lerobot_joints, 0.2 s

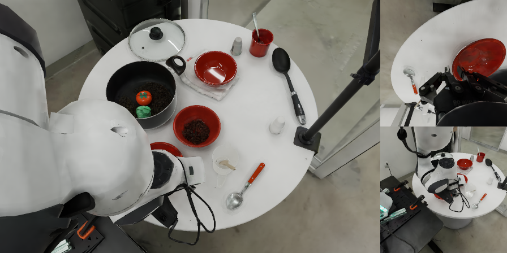R joints -46 43 8 -143 -26 196 -18, 400 -190 69, 23 7 -97, -6 100 6, 30. Camera 248 -368 871, 34 30 -89, 64 -77 -1
{"j1.pos": -45.6, "j2.pos": 43.2, "j3.pos": 7.7, "j4.pos": -143.2, "j5.pos": -25.6, "j6.pos": 195.6, "j7.pos": -17.5, "grip.pos": 34}

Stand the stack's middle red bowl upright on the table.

{"j1.pos": -42.2, "j2.pos": 36.0, "j3.pos": 8.6, "j4.pos": -145.5, "j5.pos": -21.7, "j6.pos": 191.3, "j7.pos": -12.8, "grip.pos": 34}
